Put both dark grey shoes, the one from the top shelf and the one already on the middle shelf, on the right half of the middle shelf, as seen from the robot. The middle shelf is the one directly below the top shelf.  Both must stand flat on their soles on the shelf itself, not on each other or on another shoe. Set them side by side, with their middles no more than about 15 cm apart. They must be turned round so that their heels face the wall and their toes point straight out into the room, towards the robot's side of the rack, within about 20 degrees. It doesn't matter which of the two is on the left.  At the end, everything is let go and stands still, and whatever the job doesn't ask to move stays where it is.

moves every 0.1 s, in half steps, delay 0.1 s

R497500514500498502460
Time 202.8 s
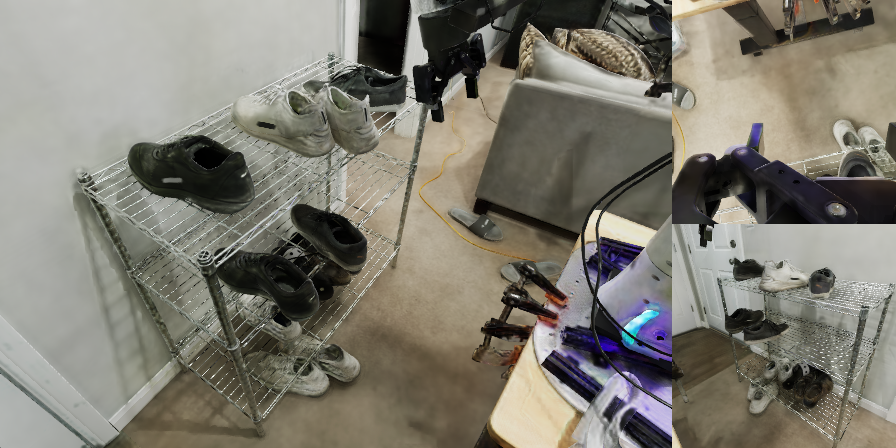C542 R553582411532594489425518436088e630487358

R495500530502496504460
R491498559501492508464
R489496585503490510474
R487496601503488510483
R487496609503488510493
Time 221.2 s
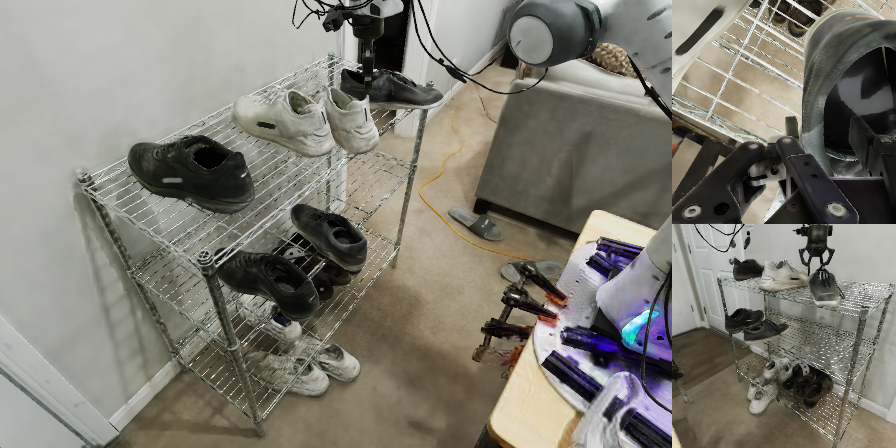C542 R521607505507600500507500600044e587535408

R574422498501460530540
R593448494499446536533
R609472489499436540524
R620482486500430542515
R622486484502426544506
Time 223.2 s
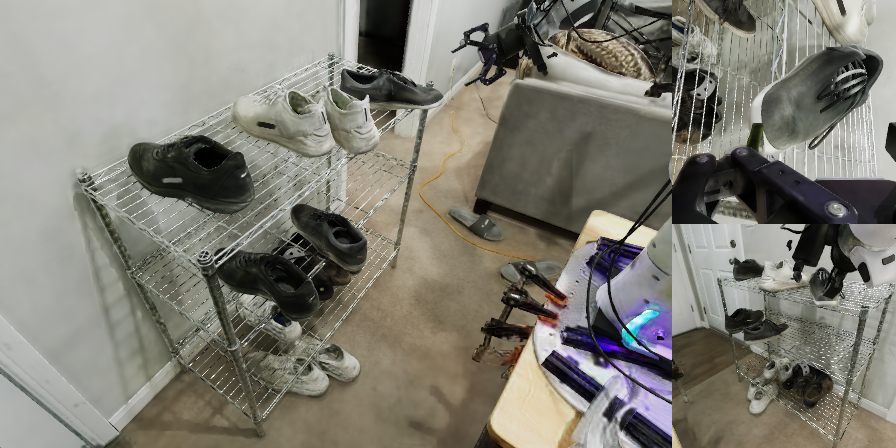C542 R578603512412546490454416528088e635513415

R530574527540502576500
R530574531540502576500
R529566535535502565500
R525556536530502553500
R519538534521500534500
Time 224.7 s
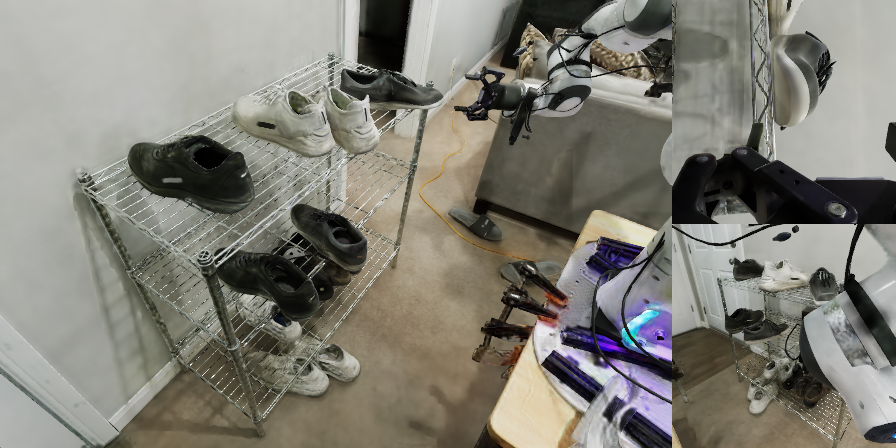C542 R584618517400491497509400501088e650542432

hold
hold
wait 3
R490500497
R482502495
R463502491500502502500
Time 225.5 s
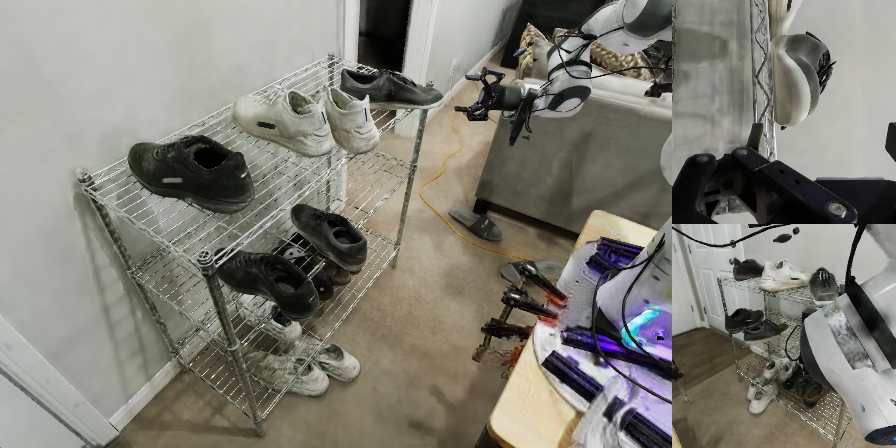C542 R584618517400491497509400501088e650543432

R443504489500506502500
R427506488500508502500
R417508487500510502500
R418506491498510500500
R424502494498508498500
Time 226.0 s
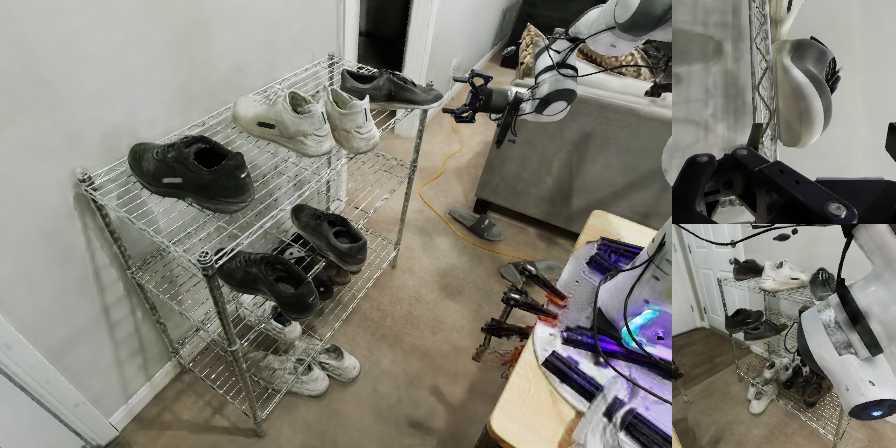C542 R573619515401488497512401500088e646543433

R432500496498508496500
R436496499498506496500
R450496500498506496500
R460496499498506496500
R476496500498506496500
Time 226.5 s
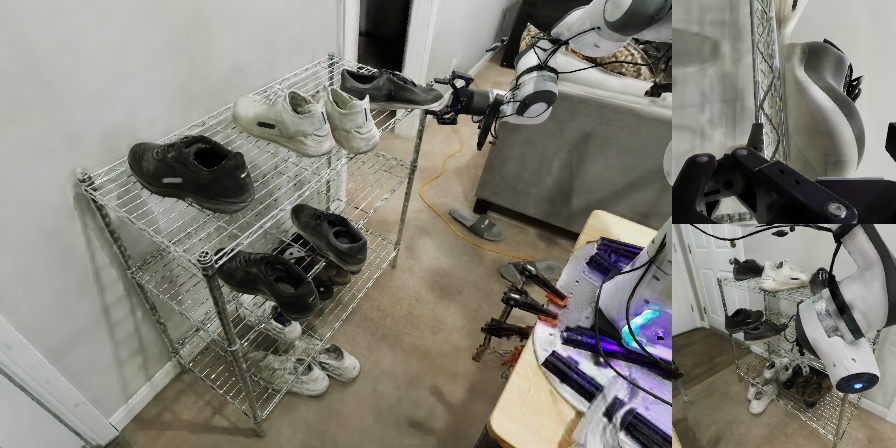C542 R561620515401488498512401500088e641543433

R488496501498506496500
R494496501498506496460
R496496502498506496460
R496496502498506496460
R496494500498506498460
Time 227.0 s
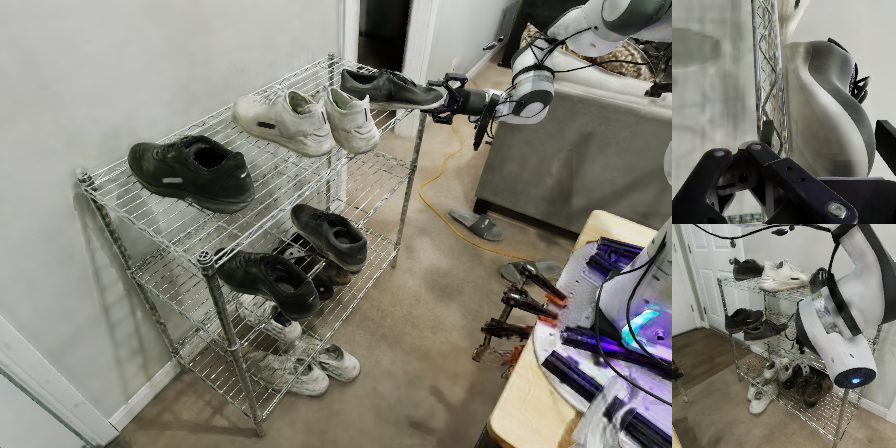C542 R559620515401489499511401500070e640542433

R498494496498504498460
R498500496498502498460
R498500496500500500460
R498502496500500500460
R498502498500500500460
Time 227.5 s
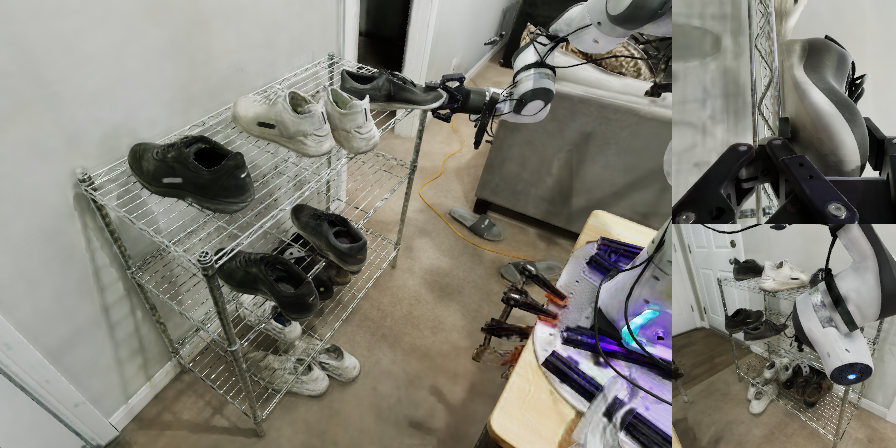C542 R559619515401489501511401500053e640540432

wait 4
R500494500
R500488500
R504470500
R506450501
R508442501
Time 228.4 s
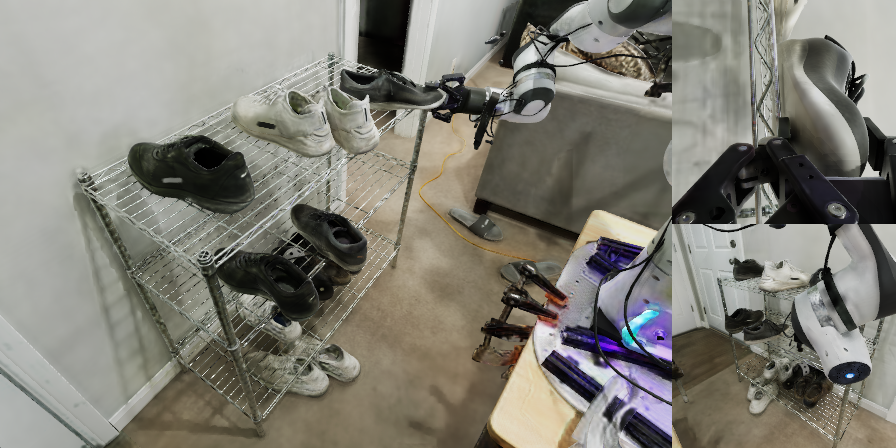C542 R559619515401490502510400500053e640539432

R510438501
R510448501
R510462499
R510472499496498504490
R510478501496498506490
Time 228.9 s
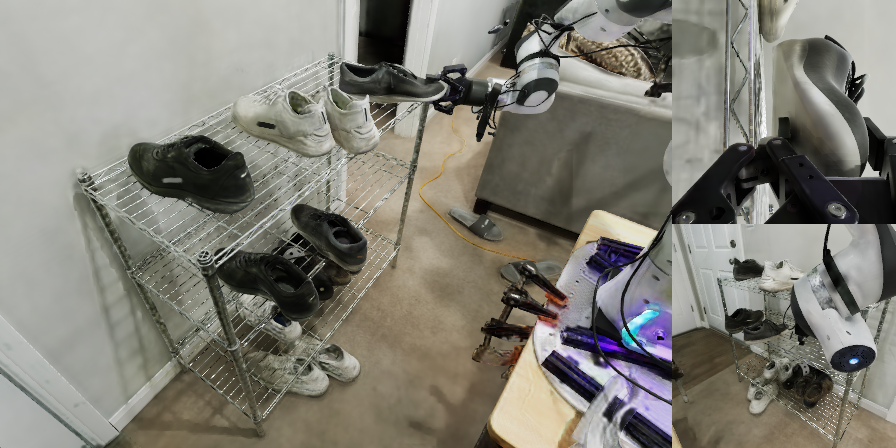C542 R559613515400492502508400498053e640535430

R510478501496498506490
R510476503496498506490
R510476503496498506490
R508478503498498506490
R506484501
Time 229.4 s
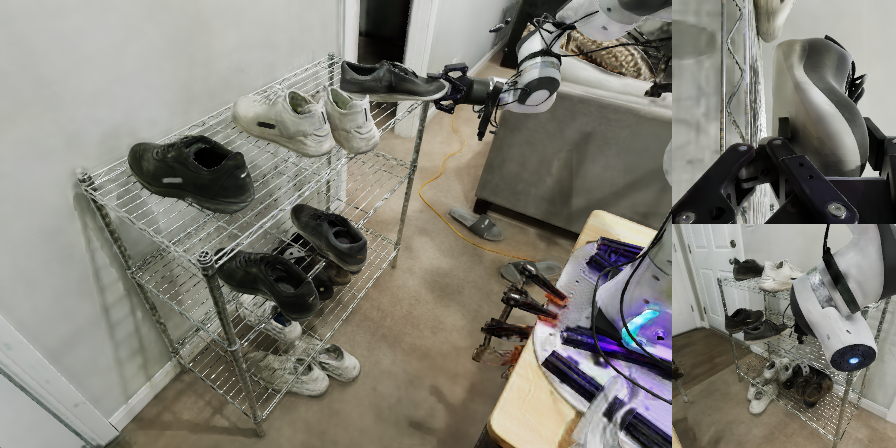C542 R560612515400491502509400500053e641534430

R502492500
hold
hold
R498504500
R498504500
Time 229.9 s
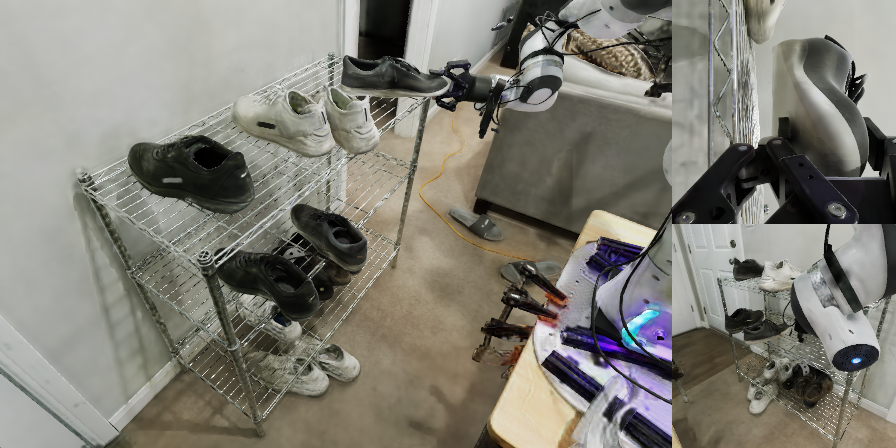C542 R560610515401489501511401500053e642533429

R498504502
R512502495500496500490
R527500488500492500490
R567496471498482498490
R604492459496474498490
R635488451496468496490
R649484448496464496490
R637498449496466496490
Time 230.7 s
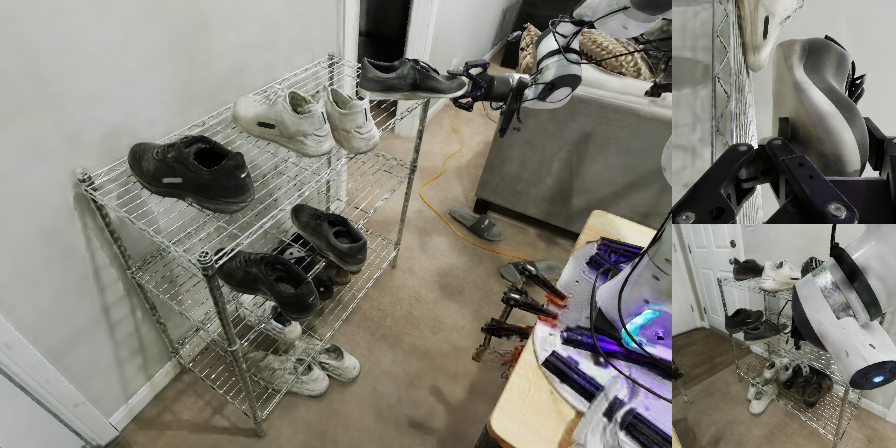C542 R574608508401489488511401503053e647534429

R618514452496468496490
R584552461496474496490
R559584469498478496490
R528622478498486498490
R507648485500492500490
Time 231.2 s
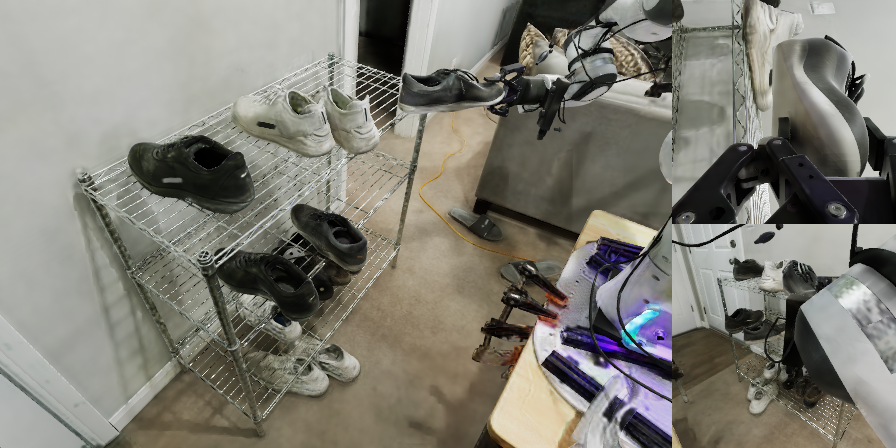C542 R595611499404490474508401508053e655539430

R497666486504496500490
R493676489506498501490
R491682491508498499490
R488682495508498497490
R480674498508504497490
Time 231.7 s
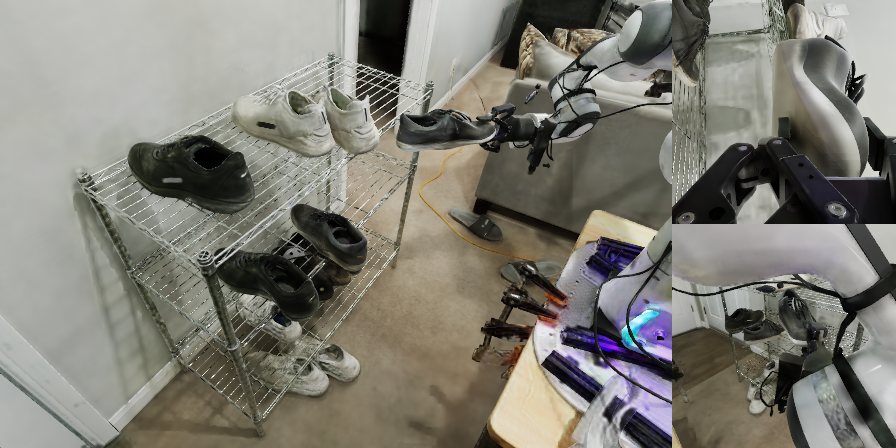C542 R595638495404488474509401511053e656557435

R474666502510508497490
R459646507510518497490
R449630514508526499490
R434604525508540499490
R423588530506548499490
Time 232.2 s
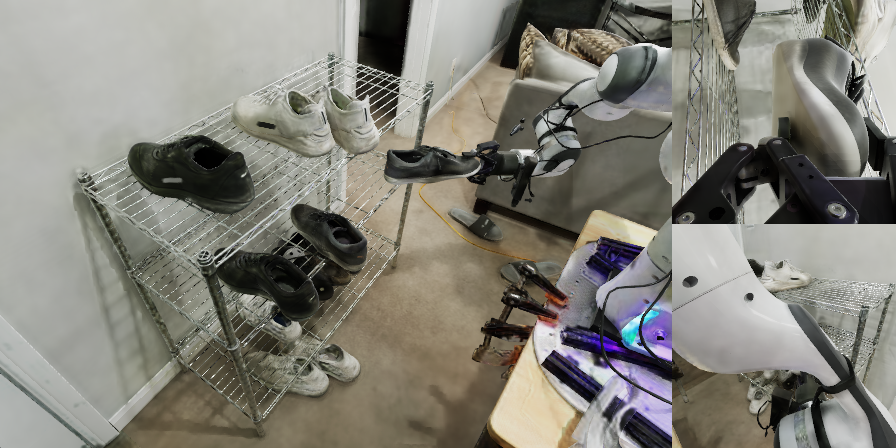C542 R590664495402489484509401509053e655575435

R413572529506558499490
R408562524504562496490
R408556522502564494490
R410552519502566494490
R418548521501566492490
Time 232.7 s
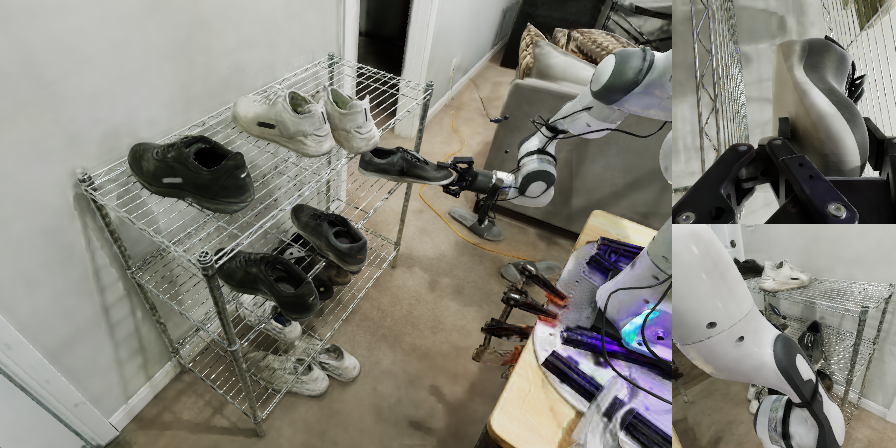C542 R574676503403488521514401504053e652578436

R424548524501566492490
R431548530501566492490
R437548535501566492490
R447552534501558492490e458544496
R453558528501550490490e448550496
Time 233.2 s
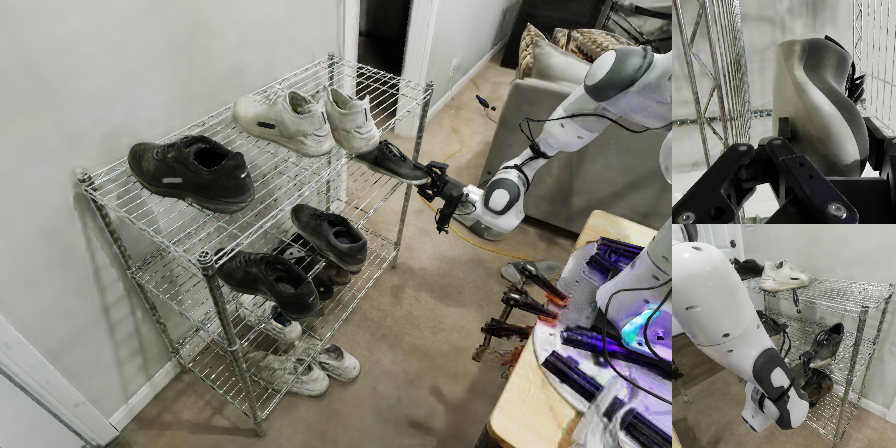C542 R559681512421487560515401498053e648581436

R467566515501532490490
R475566508503518490490
R486560503503508490490
R494554499503504492490e454534492
R496544498503502492490e460522495
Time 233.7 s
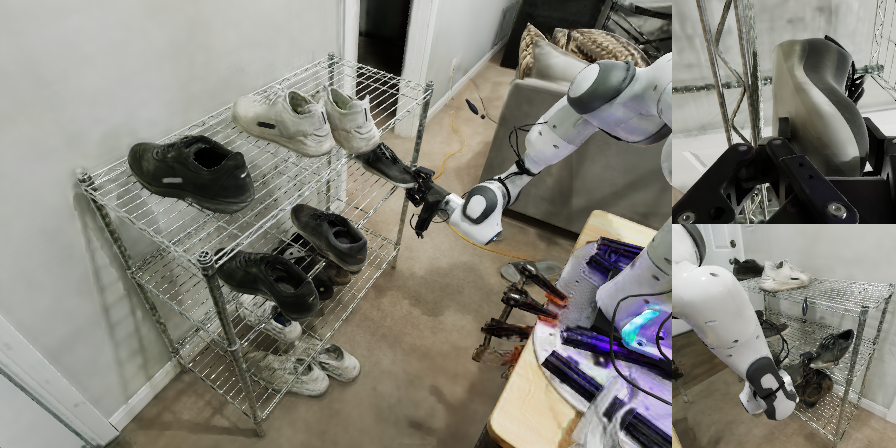C542 R554688515433489574513401498053e642587435

R493534491505500492490
R487526489503498492490
R489522487502496494490
R493522487502496494490
R495524486502496494490
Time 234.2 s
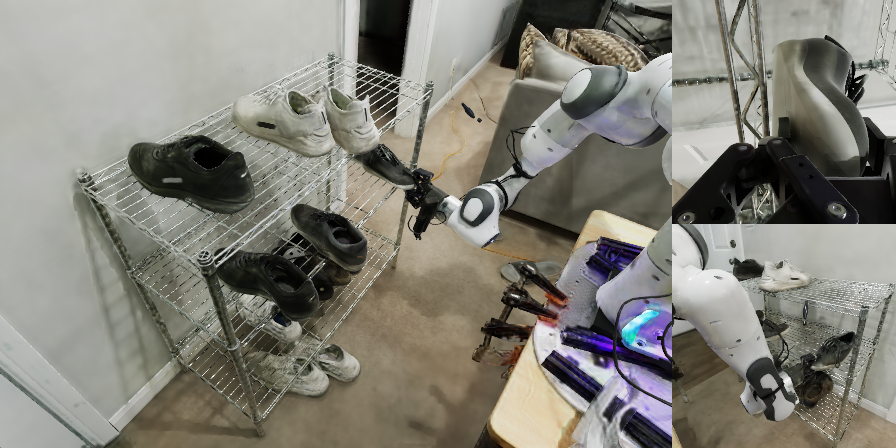C542 R554690516434489575512401497053e639589434

R495520488502498494490
R493514491
R494508496
hold
hold
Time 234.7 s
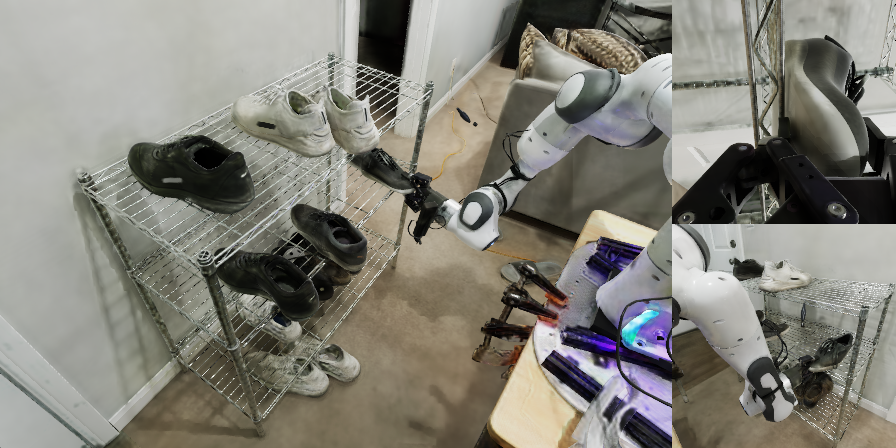C542 R553692515433490574510401496053e637590434

R504500502
R504500500500500500527
R502500500500500500527
R502500498500500500527
R500502498498500498519
